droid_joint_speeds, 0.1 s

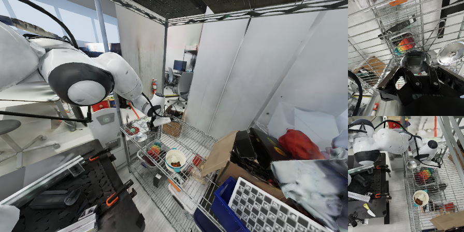R joints -4 61 20 -81 -9 144 -69, 708 188 31, 4 21 -98, -99 16 -1, 55. Camera 302 -380 576, 65 57 -50, 70 -70 11

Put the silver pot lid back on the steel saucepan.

[0.00, 0.00, 0.00, 0.00, 0.00, 0.00, 0.00, 0.37]
